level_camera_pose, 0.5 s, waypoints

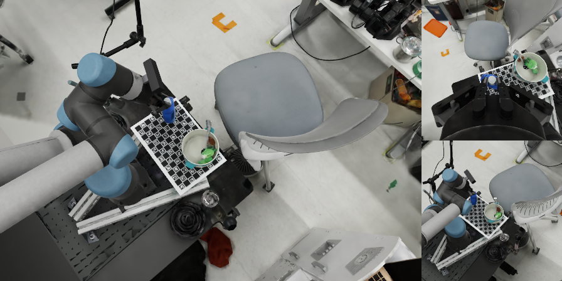R -147 834 355, 41 91 12, 32 -2 -95, 21. Camera 1160, 0 97 26, 100 0 0
R463709339541591512532498405021

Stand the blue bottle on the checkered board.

R463710339541591512532497405000
